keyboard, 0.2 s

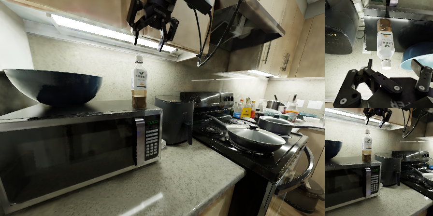R -58 -125 388, -37 76 54, -82 0 -57, 87. Camera 383, 1 21 98, 100 -5 0

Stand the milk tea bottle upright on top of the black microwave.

esc
